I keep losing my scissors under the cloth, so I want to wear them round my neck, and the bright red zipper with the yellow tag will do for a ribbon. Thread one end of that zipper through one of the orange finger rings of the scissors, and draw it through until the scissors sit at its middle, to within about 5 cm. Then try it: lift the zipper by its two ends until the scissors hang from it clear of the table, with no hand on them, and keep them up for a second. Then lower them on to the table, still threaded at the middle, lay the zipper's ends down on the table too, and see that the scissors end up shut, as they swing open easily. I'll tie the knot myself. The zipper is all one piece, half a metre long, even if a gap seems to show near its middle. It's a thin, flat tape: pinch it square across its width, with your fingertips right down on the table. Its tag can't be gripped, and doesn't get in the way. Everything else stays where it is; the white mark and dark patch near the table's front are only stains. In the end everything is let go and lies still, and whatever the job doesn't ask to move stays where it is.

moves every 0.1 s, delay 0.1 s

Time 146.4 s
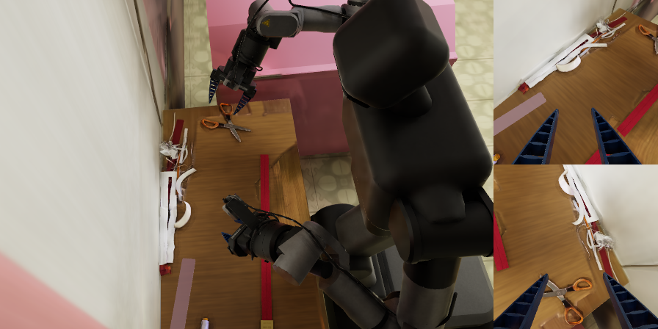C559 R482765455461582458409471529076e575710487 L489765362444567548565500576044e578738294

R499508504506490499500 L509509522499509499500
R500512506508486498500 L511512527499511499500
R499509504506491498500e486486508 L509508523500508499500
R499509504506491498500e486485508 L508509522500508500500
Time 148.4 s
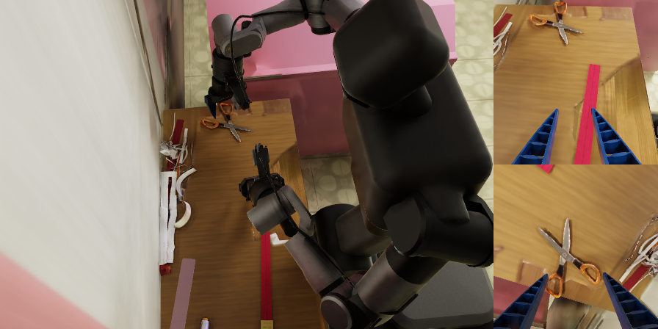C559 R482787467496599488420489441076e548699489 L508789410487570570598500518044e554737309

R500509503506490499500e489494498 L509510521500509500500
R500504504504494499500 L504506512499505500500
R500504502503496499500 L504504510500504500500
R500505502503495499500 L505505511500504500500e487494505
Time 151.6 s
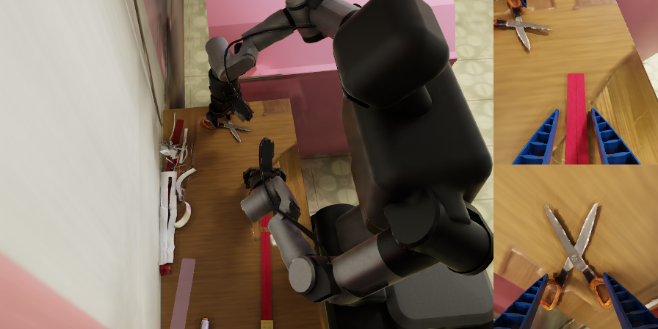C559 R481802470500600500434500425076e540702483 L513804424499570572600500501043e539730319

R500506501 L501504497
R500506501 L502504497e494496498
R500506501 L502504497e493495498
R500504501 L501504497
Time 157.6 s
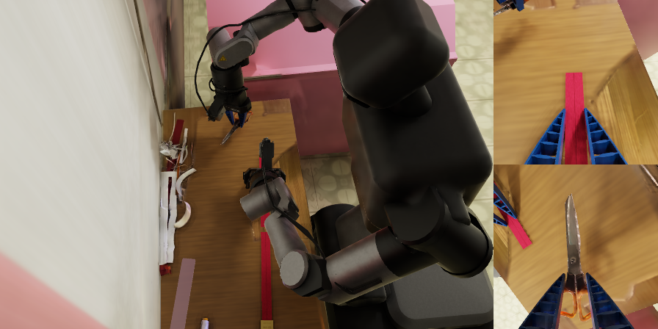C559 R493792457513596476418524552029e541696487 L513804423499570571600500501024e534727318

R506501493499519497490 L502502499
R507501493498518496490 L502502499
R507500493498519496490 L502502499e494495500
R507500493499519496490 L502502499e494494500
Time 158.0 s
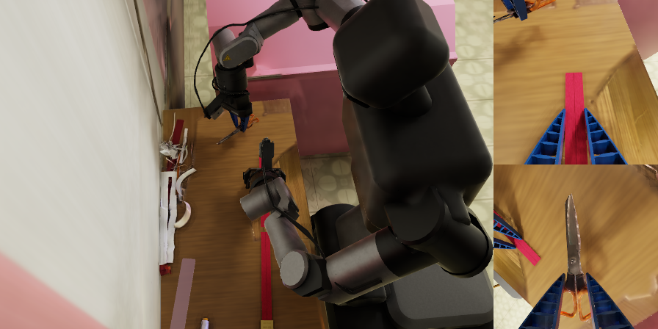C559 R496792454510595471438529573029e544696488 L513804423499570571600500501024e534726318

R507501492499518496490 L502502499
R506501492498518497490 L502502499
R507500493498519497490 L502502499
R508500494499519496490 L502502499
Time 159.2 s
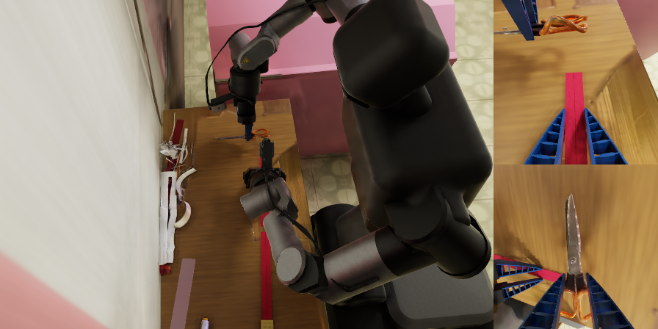C559 R501793447501593463495537593029e551693492 L513804424499571571600500501025e532725319

R502500498499505499490 L501502498
L501502498
L501502498
L501502499
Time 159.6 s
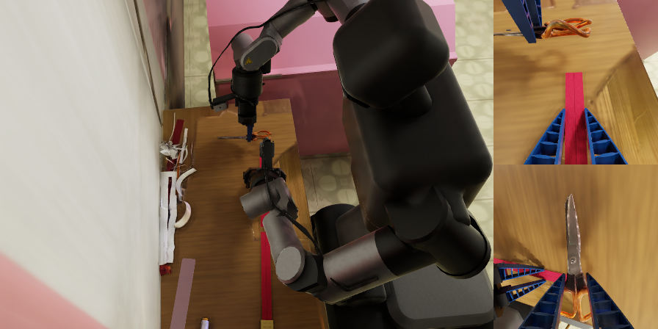C559 R502793447500593463499537593029e552693492 L513804424499570571600500501025e532724318

L501502499
L501502498
L501502498
L501502499
L501502498
L501502498
L501502499
L501502498
L501502498
L501502498
R500500496 L501497494
R501500492 L501493490
R502502483501500500490 L500490486504500500500
R503504475 L500488485509500500500
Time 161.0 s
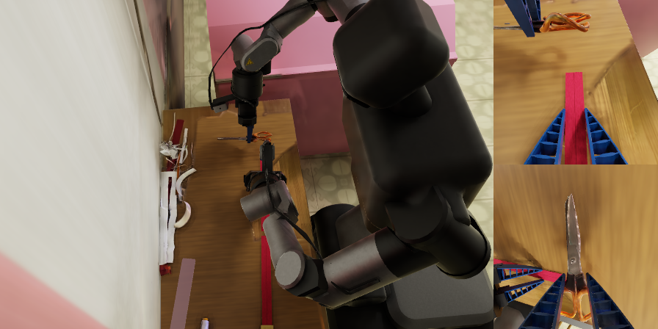C559 R502793444500593464501536593029e551694492 L513802419500570571600500500025e532724313

R504504468501498501490 L499491477512499499500
R504504469 L500493476513499499500
R503502478500499500490 L499496483509498499500
R503503483 L498495488508497499500
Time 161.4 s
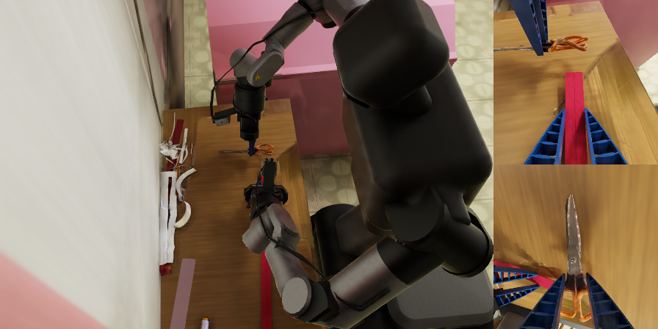C559 R504795434500594465500535594029e550697490 L514801410501560580600501499025e536725302

R502504483501499500490 L497494488508498500500
R502504482 L497496486506497498500
R501502487 L496496491505497499500
R501502490 L496497493503498500500
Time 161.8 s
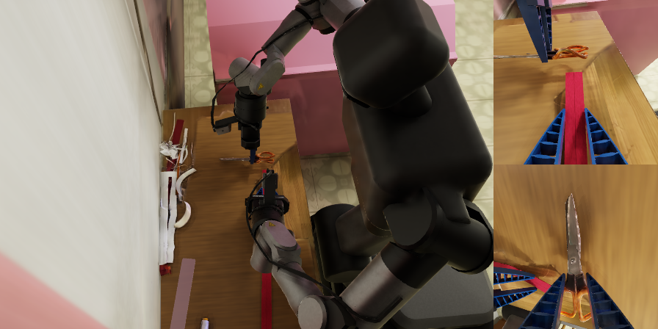C559 R504796427500594465500535594029e548700488 L514800404500552585600501500025e543728297

R501503491 L496498494
R500503491 L495498495
R500502493 L496497497
R500501494 L496498497502499500500
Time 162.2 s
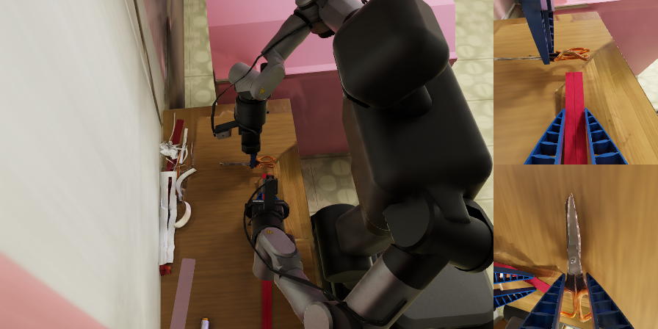C559 R504797424500594465500535594029e547702487 L514800401500552586600500500025e546729295

R500502495 L497497497
R500502494 L496498498
R500502495 L496497498
R500501497 L496497499
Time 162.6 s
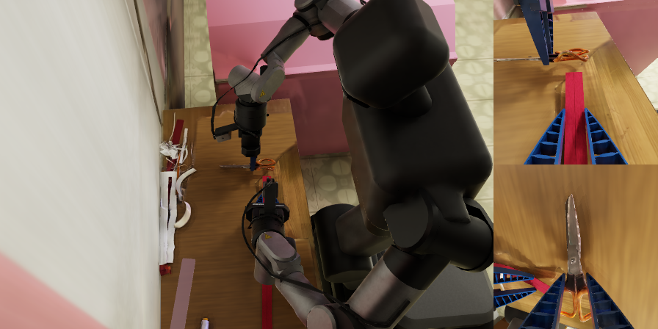C559 R505797422500594465499535594029e547703486 L514800400500551586600500500025e547730294

L496497501
Re502505498 L496496503
Re502505498 L496496503
L496496503
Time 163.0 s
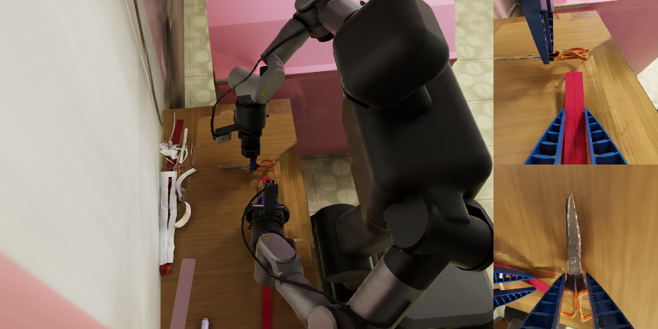C559 R504797422500594465499535594029e547704486 L514801399500551586600500500025e547729294

L496496503
L497497502
L499498501
L499499501
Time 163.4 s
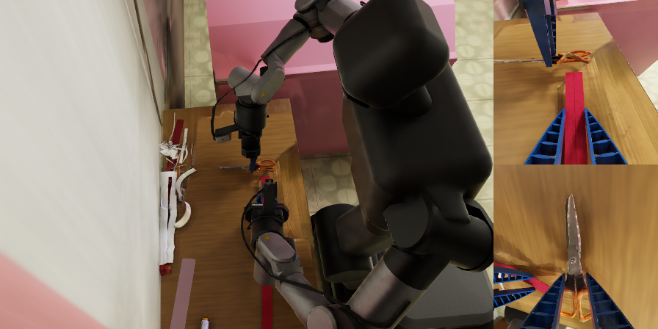C559 R504797422500594465499535594029e547705486 L514799400499550587600500501025e547729294

hold
hold
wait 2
R501501496
R503501491
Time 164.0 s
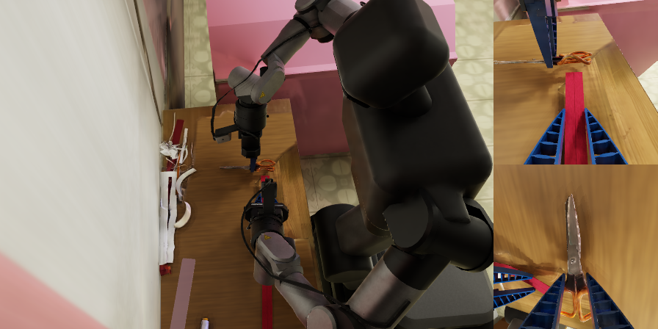C559 R504797422500594466499534594029e547705486 L513799400499550587600500501025e547729294

R503501488
R501502488
R500504490
R500506492
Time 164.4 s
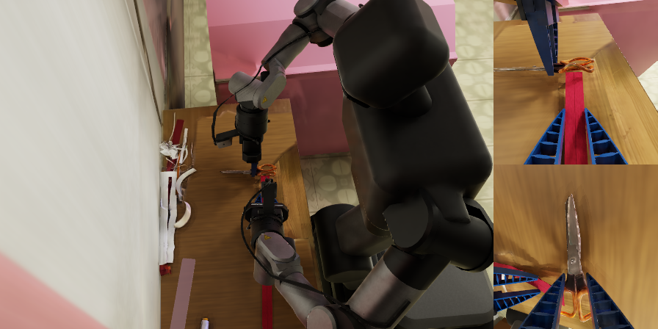C559 R505798417500594465499535594029e547707484 L513800400499550587600500501025e547729294

R500507491
R500505488
R500503490
R500502492e501511493
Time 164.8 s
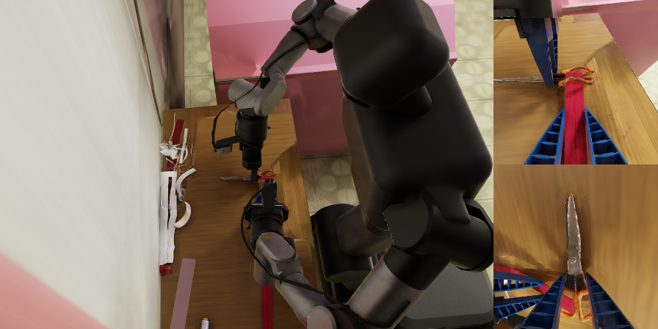C559 R505800413500594465499535594029e546711481 L514800400499550587600500501025e547729294

R500502493e503511493
R500501493
R500501495
R500501496
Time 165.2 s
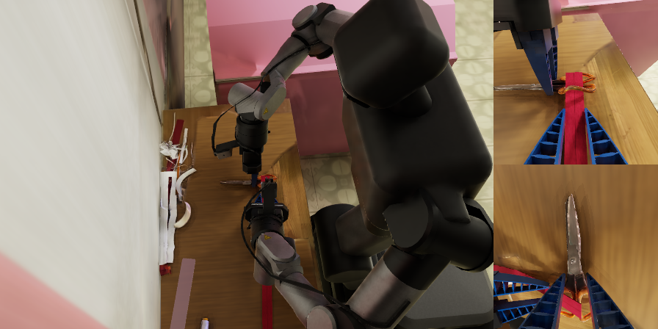C559 R505801410500594465499535594029e546714479 L514800400499550587600500501025e547729294

R499501495
R499501495
R500501496e503508494
Re504507496
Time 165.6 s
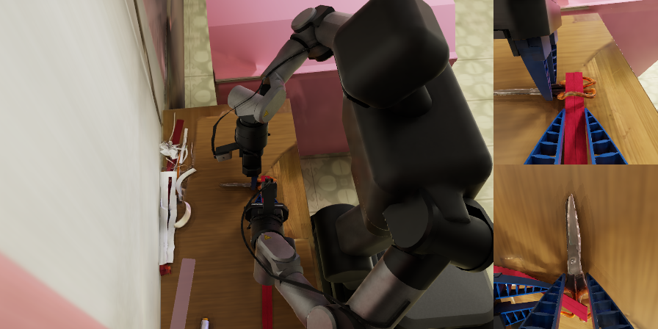C559 R505801408500594466498534594029e546715478 L514800400499550587600500501025e547729294

hold
hold
hold
R500500501501500500514
R500500501501500500514
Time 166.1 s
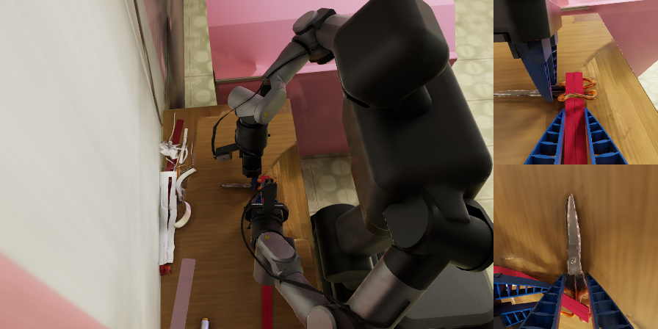C559 R505801408500594466499534594030e547716477 L514800400499550587600500501025e547729294

R500500500500500500511
R500500499
hold
hold
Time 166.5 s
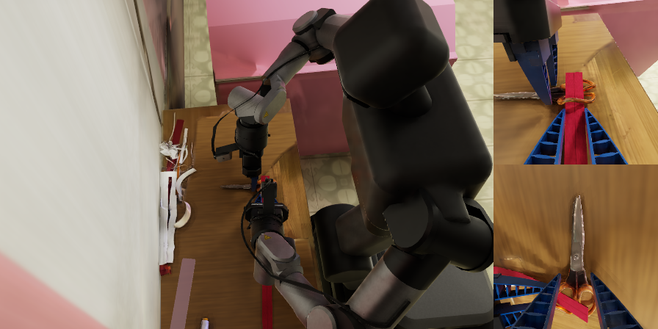C559 R505801408500594466499534594041e547716478 L514800400499550587600500501025e547729294

hold
R500494502
R500489504
R499482508500498502500
R500478511499495503500
R502483511498490507500
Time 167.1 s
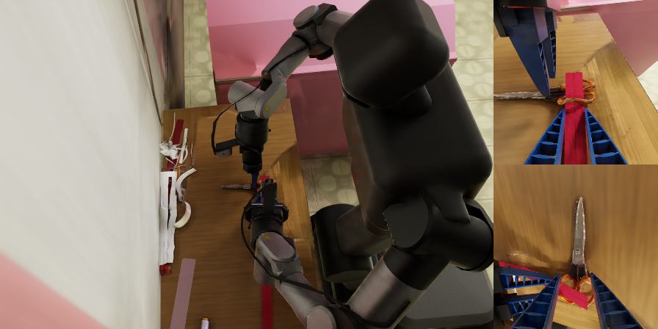C559 R505796410500594465496535594041e547713480 L513800400499550587600500501025e547729294

R503489510497487509500e516489514
R506493510496485509500e518490513
R504493510496485510500
R505494511497485510500
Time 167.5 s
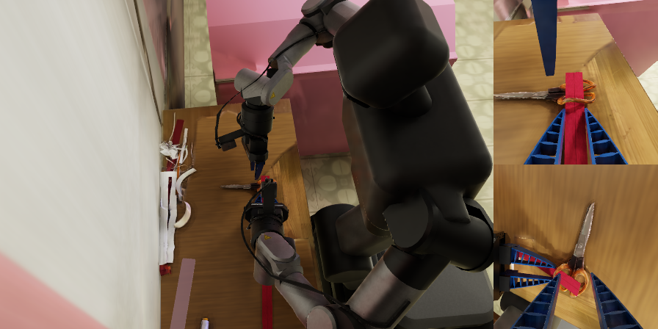C559 R506791414494591459469538587041e553707486 L513800400499550587600500501025e547729294

R505494510496485509500
R505494510496485509500
R505494511497486510500
R505494510497486509500
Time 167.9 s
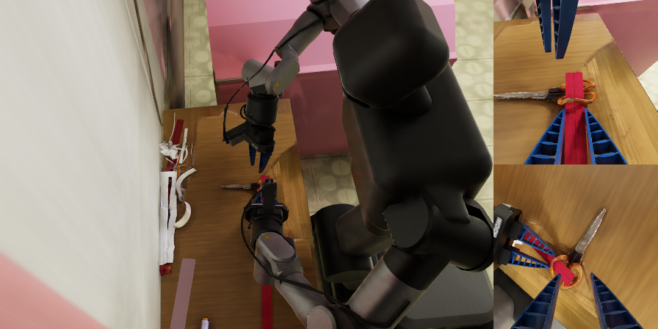C559 R508788417492588452446536576041e557701491 L513800400499550587600500501025e547729294

R506495509496485509500
R504498507496485510500
R504502506497486509500
R504505502497486509500
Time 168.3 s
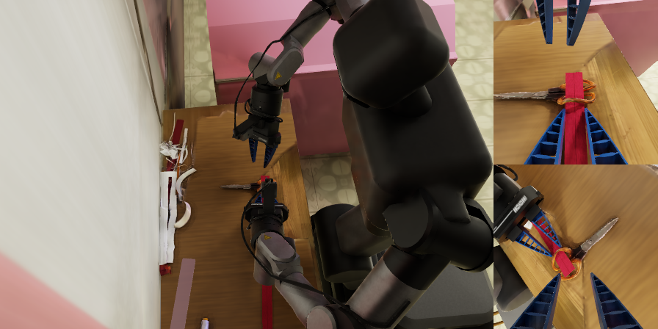C559 R510786419492582444423530556041e560696493 L513800400499550587600500501025e547729294

R504508500496486510500
R504508497496486509500e510514496
R504508498496486509500
R503507497496485509500
